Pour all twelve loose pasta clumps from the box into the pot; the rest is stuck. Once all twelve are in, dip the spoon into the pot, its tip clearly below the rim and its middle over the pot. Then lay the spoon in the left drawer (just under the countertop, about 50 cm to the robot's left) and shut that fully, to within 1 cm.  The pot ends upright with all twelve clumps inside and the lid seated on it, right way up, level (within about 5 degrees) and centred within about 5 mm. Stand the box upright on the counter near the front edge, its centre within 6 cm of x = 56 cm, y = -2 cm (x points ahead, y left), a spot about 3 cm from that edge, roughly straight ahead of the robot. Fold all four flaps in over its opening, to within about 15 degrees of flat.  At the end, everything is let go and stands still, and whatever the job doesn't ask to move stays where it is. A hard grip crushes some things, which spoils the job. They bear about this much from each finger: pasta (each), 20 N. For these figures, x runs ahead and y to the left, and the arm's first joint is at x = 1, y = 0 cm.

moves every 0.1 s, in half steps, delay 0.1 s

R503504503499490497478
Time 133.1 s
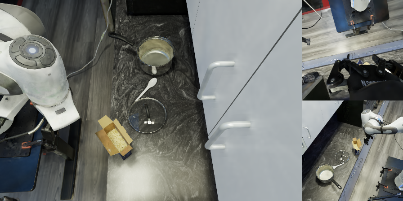C563 R434656310478597502519503598088e336565336

R505508504497480497478
R514522513494448489481
R521532518490422483490
R524544526485394480500
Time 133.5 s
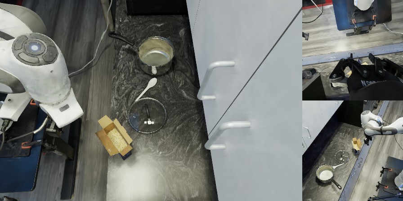C563 R436658311480598499507503600066e335565336

R523548532479376478500
R524550535475364482500
R523548537468360488500
R523548537463360495500
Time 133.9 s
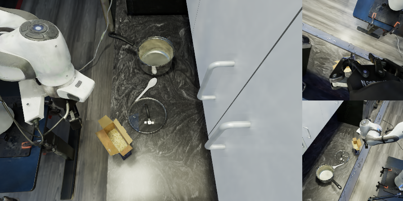C563 R442666315495598481450514585065e332565337

R525546537457360498500
R526546540452362505500
R528546541448366508500
R529546543441370515500
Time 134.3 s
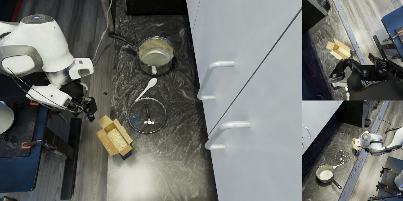C563 R447674320515591462408527528065e330565338

R533548545434374521500
R537554540432386525500
R540560538434396525500
R544568515452424520500
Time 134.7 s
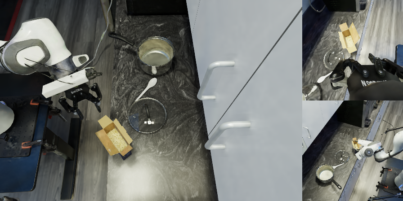C563 R451681326536577448409515461065e334565340

R545574496469450515500
R540562485485474509500
R539548480497488503500
R534528487502494501500
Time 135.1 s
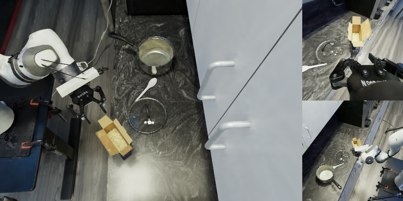C563 R454691326543571444422499437065e343566341

R527514492
R521504496
R518500499
R516500498
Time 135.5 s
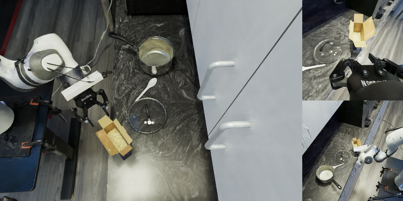C563 R457694325544571445423498436065e348567341

R512500497
R508502497
R504504500
hold
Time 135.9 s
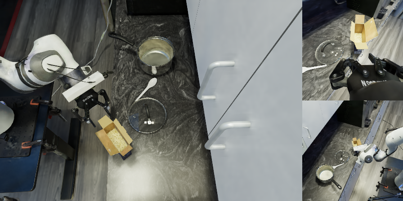C563 R458693325545571446423499436065e348567340

hold
hold
hold
hold
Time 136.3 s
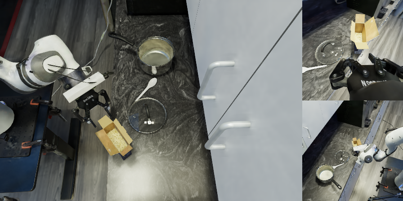C563 R458694325545572446423500436065e349567340

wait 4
R501500498
R502504496
R509514489
R514524482
R521538472
R527548464
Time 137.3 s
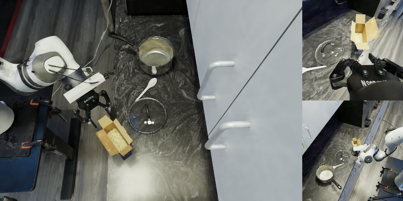C563 R459695324545571446424500435065e351568340

R533554460
R536558459
R537556462
R536556463
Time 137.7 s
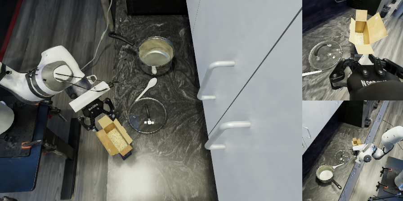C563 R463701319545571446423499436065e358570339

R531548470
R527540473
R522530481
R517520486
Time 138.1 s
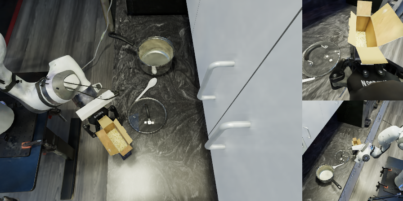C563 R466708314545571446423499436065e366574338

R512512492
R507506494
R504502495
R504502495
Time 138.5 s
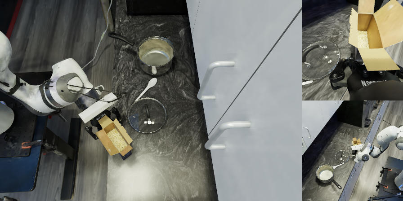C563 R468710313545571446423499436065e369575337

R502500495
R502502495
R502502496
hold
hold
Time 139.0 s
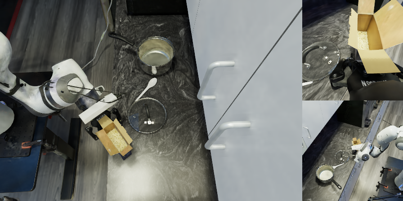C563 R468710313545571446423499436065e369575337

hold
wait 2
R500498500500500500460
R500498500500500500460
R500498500500500500460
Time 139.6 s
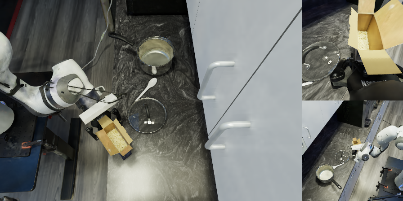C563 R468710313545571446423500436058e369575337

R500500500500500500460
R500500500500500500460
R500500500500500500460
R500500500500500500460
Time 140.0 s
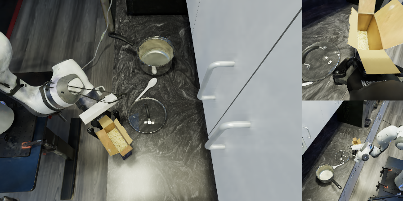C563 R468710313545571446423500436042e369575337

R500500500500500500460
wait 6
R500490500
R498482499
R498456499
R498430499
R499398506
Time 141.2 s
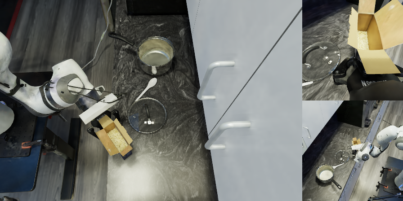C563 R469709313545572447423500436042e368575337

R500376511502500501490
R499372532506500501490
R494376552513500501490
R496392583521502503490
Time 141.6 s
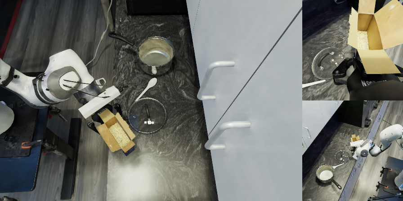C563 R472696315545573448423503436042e360571338

R499406607526502505490
R505420631532502506490
R512428645534500506490
R520432651537500505490
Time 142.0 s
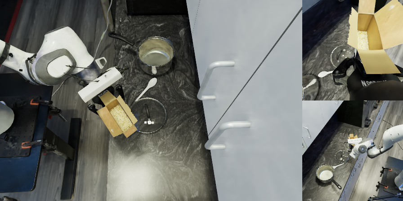C563 R474684327544579457421510439042e352568339

R526436654539500506490
R527440652540500509490
R527442652540502509490
R526450649539502511490
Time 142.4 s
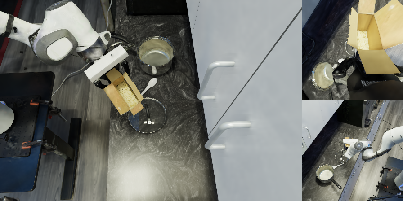C563 R480674352543587477421525444042e350568342

R527458652537502510490
R526468654538500513490
R527476656538500513490
R527482656538500513490
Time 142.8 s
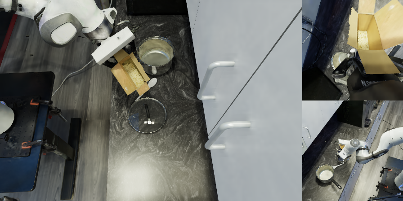C563 R485667371543590493420535452042e352568344

R528484659538500513490
R527490661541500512490
R529492662541500512490
R531496662542498510490
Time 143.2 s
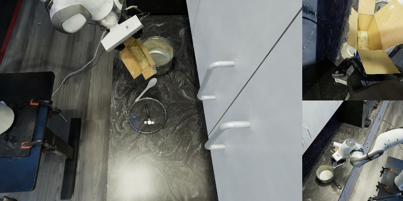C563 R491664394541591513417542463042e359571348

R533496663542498508490
R534496666543498506490
R535496669543498506490
R533496668541498505490
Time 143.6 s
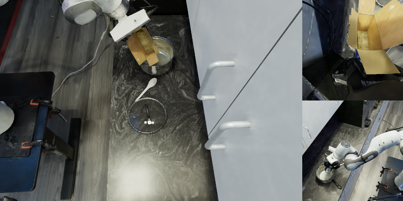C563 R496664414539587530415546475042e367575351

R534496666542498503490
R529494651538498504490
R525494636533498504490
R517494606527496503490
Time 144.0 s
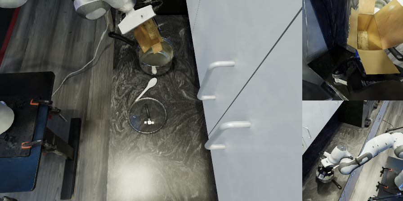C563 R501664433539581544414549486042e376581354

R508492585521496503490
R501490562514496502490
R494490548510494502490
R489488539508494501490
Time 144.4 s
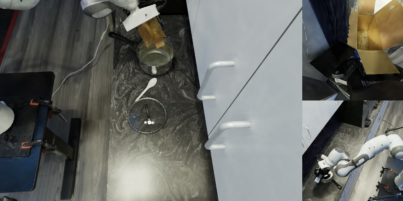C563 R504665441539577550414550491042e381585355

R486488537506494501490
R484490537505492502490
R482490536505492502490
R484492530504492502490
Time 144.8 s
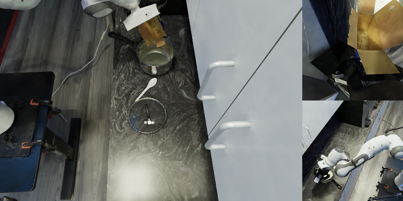C563 R504664442539576551414550492042e381586356

R489496519
R492500508
R496502500
R497504497
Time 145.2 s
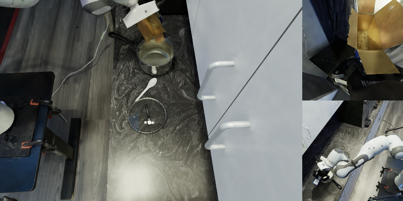C563 R503663446538575554414551490042e381586356

R499502497
R500500496
R500500496
R500500496
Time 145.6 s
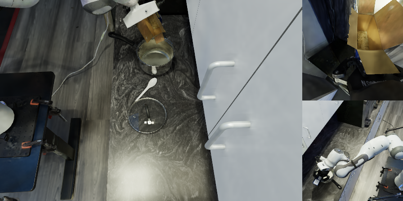C563 R503663446537576554414550489042e381586356

R500500496
R501500494
R500500496
R500500496
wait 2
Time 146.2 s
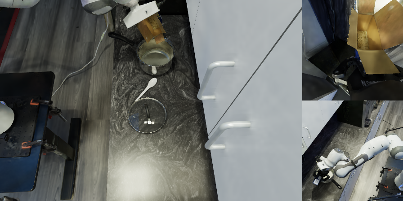C563 R503663446537576554414550490042e381586356

hold
R499500497505502502490
R500498496512502503490
R504494491527502508490
R506494487541500512490
R507496479551500514490
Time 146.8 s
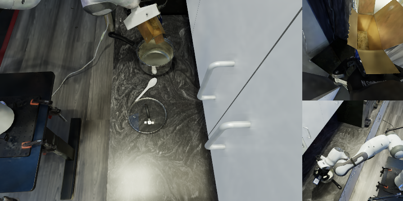C563 R503662445536572559412548494042e382586353

R508500471555500514490
R507502468555500514490
R503504469555498514490
R501500468553496515490
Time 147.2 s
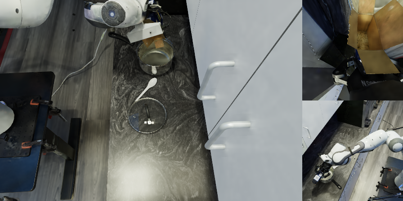C563 R505662440531557576409541507042e387590341

R499498467553494515490
R499492462553494513490
R500488461555494514490
R502484457555492514490
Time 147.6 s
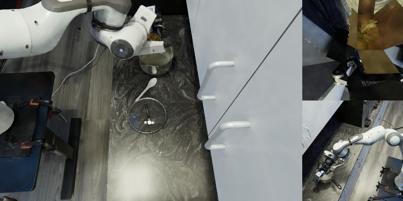C563 R506663432526538589406532514042e392596327

R500480456555492514490
R503478464550494511490
R502478470546494509490
R502482486534496506490
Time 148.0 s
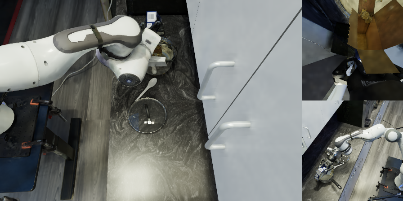C563 R506661423521517596404522517042e394604316

R500484496526496505490
R497488507518496504490
R494488513512498503490
R494490515507498503490
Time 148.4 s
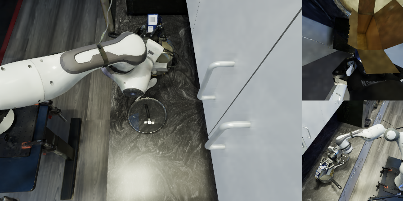C563 R507661420520506598404519519042e396609311

R492492514
R493492512
R493494512
R493496510
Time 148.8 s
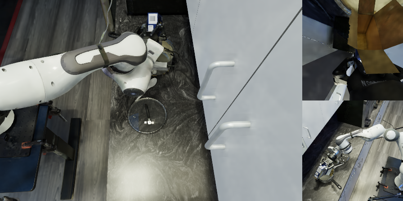C563 R507660421520504598403518519042e396610311

R492500508
R494502504
R495504502
R496502500
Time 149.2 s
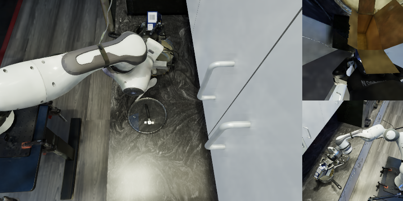C563 R507659422519503598403517518042e396611311

hold
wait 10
R499500508490500498490
R498498514483502495490
R496496538459506488490
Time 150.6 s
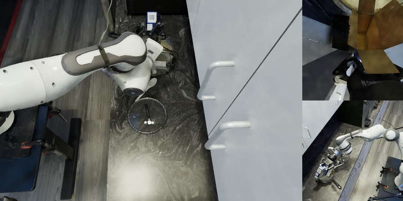C563 R506659422519503598403517518042e396610311

R496498557437510485490
R491498579409512477490
R487496588392512472490
R487502569381510467490
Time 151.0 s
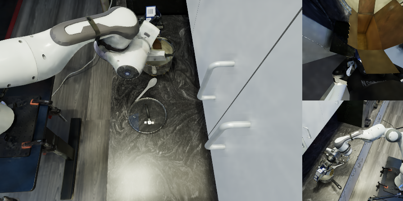C563 R505659428522520595405525517042e394602317

R491500546379510462490
R490502498385510464490
R489506460392510467490
R480512408402514479490
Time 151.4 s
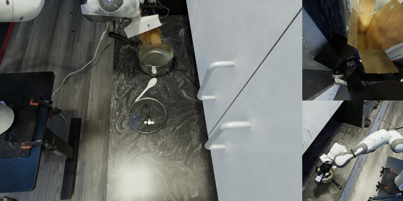C563 R501660440528567569409542496042e384586344

R469520373411516489490
R458526348420518497490
R450524340425518502490
R444528344429518503490
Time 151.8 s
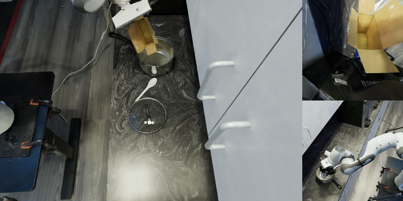C563 R495663423536590523411541481042e371578354

R442530354432516505490
R442536365436514507490
R446542371439514508490
R449550377442512507490
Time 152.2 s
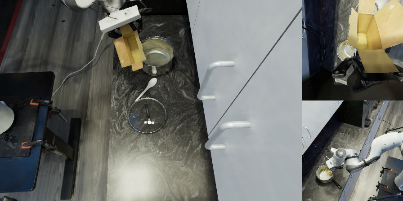C563 R486669398531594488406528480042e365574354

R454554381444512508490
R458562387448510508490
R461566391452508509490
R466574393457508509490
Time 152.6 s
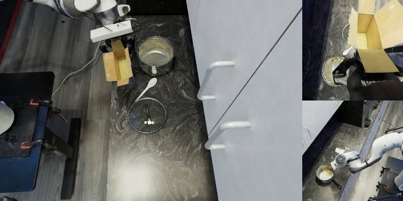C563 R477677378521589461403516483042e364574354

R469580397456508511490
R474584401458508510490
R477586404458508510490
R488584424464504508490
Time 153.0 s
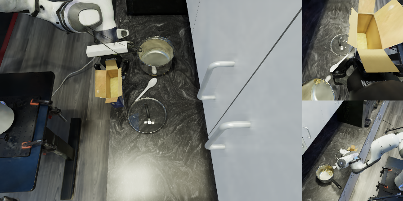C563 R469687362511582444401506489042e366575354

R495582441469502506490
R507576470477496503490
R515572491484494502490
R522560505489492500490
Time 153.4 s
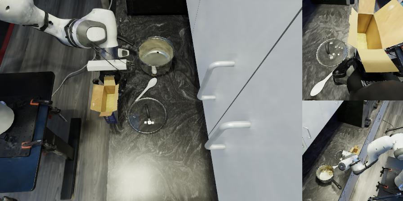C563 R464701349503574433400499495042e373580356

R527552512493490497490
R532540516493488495490
R536532518496488494490
R538524519496488494490
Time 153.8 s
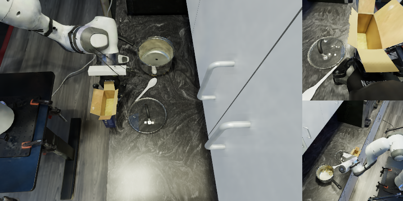C563 R462707348501572431400497496042e377582358

R538520519498488495490
R538516517498488495490
R538514517498488495490
R538514519497488497490
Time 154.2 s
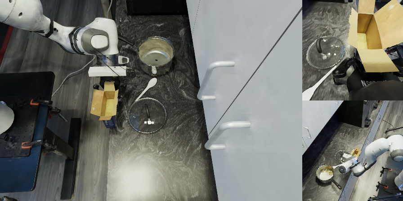C563 R462708348501572431400498496042e378583358

R538514519497488497490
R530514516497490497490
R521512512499494497490
R511506505
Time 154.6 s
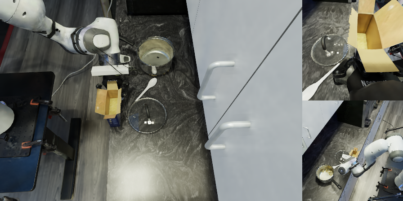C563 R466710350505571430400499492042e379584359

R504502500
hold
hold
R496502498
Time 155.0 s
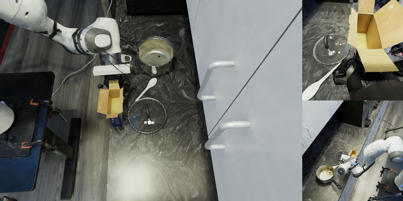C563 R467710350506571430400500491042e379585360

R496502498
R496502498
R496502498
R496502498
R496502500
R496502498
R496502498500500500519
R496502500500500500519
R496502498500500500519
R496500498499500502513
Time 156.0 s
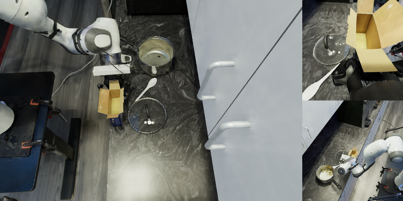C563 R467710350506571430400500491053e379585360

R498500499499500502505
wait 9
R499492506
R500488511
R498472525
R496456540
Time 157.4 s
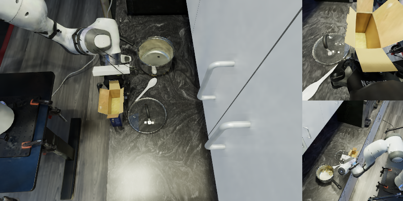C563 R467710350506571430400500491061e379585360

R493438556
R489426565
R487426564
R485432559
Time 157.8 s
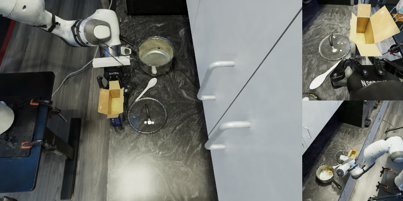C563 R468704357507571429400500490061e378584361

R485450544
R484464530
R486478518
R486484511
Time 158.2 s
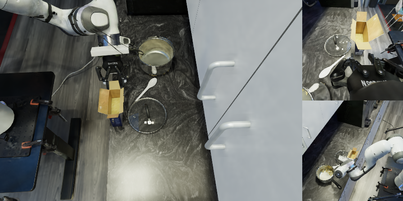C563 R467697363508570429401501490061e375583362

R487488510
R487488510
R487488510
R487488510
R490488509
